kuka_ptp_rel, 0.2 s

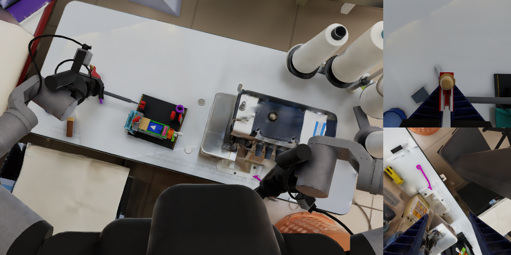R joints -69 -94 86 -145 -80 54 114, 161 -210 182, -16 15 -98, -69 69 22, 73. L joints -61 70 -81 -82 77 26 71, 503 314 108, 51 -18 -84, -32 -95 1, 12. Camera 145 -1 1159, 18 0 -98, 0 -100 0

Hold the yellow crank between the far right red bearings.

R: PTP_REL {A1 1.20, A2 -0.96, A3 0.90, A4 -0.12, A5 2.03, A6 -0.45, A7 3.24}
R: GRIP(74.1)
L: GRIP(0.0)
